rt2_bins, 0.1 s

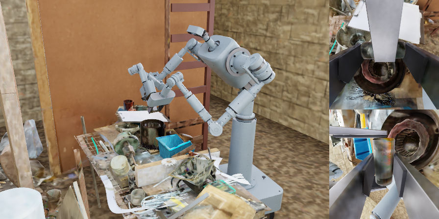R 440 -65 226, -9 61 -79, 13 -78 -61, 27. L 440 -52 230, 11 -66 -74, -99 -16 0, 66. Camera 1001 1677 896, -32 -88 -34, -94 34 0

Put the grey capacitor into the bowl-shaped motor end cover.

0 128 128 128 128 128 128 255 128 128 128 128 128 128 164
